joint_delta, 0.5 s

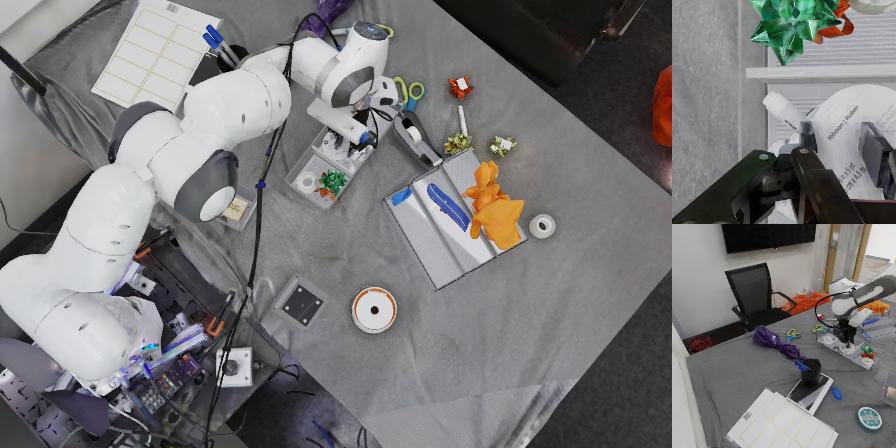R joints 4 54 -7 -77 -4 111 -5, 638 -43 44, -35 -16 -93, -10 99 -13, 34. Camera 264 -367 1351, 17 16 -97, 70 -72 0

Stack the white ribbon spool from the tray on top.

R502432497468498457497466
